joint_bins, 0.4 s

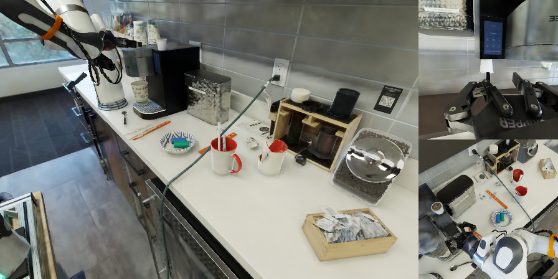R joints 24 -1 10 -117 -126 154 131, 618 384 364, 95 23 -19, -23 97 0, 51. Camera 242 -586 515, 53 65 -54, 78 -63 1

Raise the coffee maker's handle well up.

137 124 139 117 147 110 119 0
